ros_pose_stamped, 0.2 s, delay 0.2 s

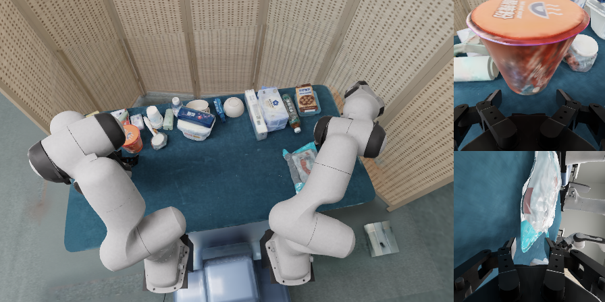R 458 -463 55, -38 83 -41, -31 30 90, 45. L 457 459 22, 75 -26 -61, -33 -95 0, 85. Camera -142 14 1173, 46 -3 -89, -5 -100 0
right_pose: {position: {x: 0.4580, y: -0.4627, z: 0.0547}, orientation: {x: 0.243, y: -0.804, z: -0.537, w: 0.075}}
right_gripper: {position: 0.0448}
left_pose: {position: {x: 0.4570, y: 0.4591, z: 0.0218}, orientation: {x: 0.885, y: -0.148, z: 0.435, w: 0.072}}
left_gripper: {position: 0.0849}

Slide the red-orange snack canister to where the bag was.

right_pose: {position: {x: 0.4687, y: -0.4782, z: 0.1023}, orientation: {x: 0.414, y: -0.746, z: -0.516, w: 0.073}}
left_pose: {position: {x: 0.4880, y: 0.4508, z: 0.0185}, orientation: {x: 0.887, y: -0.146, z: 0.432, w: 0.070}}
left_gripper: {position: 0.0850}
